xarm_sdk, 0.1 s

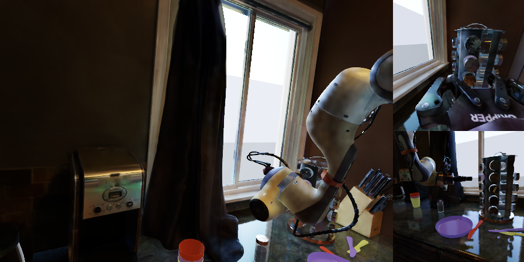R 537 -223 232, 27 -96 -4, -96 -27 1, 67. Camera 32 588 525, 86 -50 -10, -50 -86 8
arm.set_servo_cartesian([536.7, -223.2, 232.2, 169.6, -87.9, -63.7])
arm.set_gripper_position(648)

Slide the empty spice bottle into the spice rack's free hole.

arm.set_servo_cartesian([524.5, -217.2, 240.9, 191.0, -88.4, -86.3])
arm.set_gripper_position(643)
